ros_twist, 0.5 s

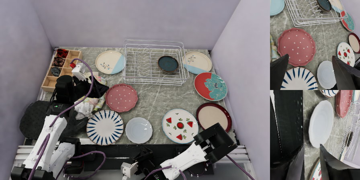R 6 -25 64, 71 48 -51, 56 5 82, 31. L 265 180 243, 75 -59 -30, -39 -75 53, 87. Camera -187 50 964, 51 -4 -86, -1 -100 4

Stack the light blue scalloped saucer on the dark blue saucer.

right_twist: {linear: {x: 0.050, y: 0.029, z: -0.050}, angular: {x: 0.06, y: 0.02, z: 0.07}}
right_gripper: {position: 0.032}
left_twist: {linear: {x: 0.000, y: 0.000, z: 0.000}, angular: {x: 0.00, y: 0.00, z: 0.00}}
left_gripper: {position: 0.087}
